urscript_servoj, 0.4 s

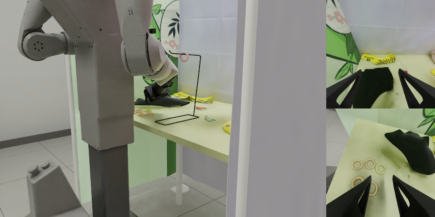R joints 12 -20 40 99 30 -10 44, 289 103 66, 11 74 -67, 98 2 18, 51. L joints -31 3 3 -125 5 27 1, 442 242 273, 92 -2 -39, 0 -100 4, 89. Camera -518 -1061 338, 59 78 -22, 80 -60 -1
servoj([0.2035, -0.3452, 0.6932, 1.7244, 0.5293, -0.1768, 0.7651]) # right
rq_move(110) # right
servoj([-0.5428, 0.0471, 0.0459, -2.1876, 0.0936, 0.4729, 0.0172]) # left
rq_move(2) # left

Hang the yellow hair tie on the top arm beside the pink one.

servoj([0.0459, -0.2745, 0.7650, 1.5521, 0.4833, -0.2291, 0.9583]) # right
rq_move(112) # right
servoj([-0.5450, 0.0487, 0.0499, -2.1909, 0.0961, 0.4741, 0.0196]) # left
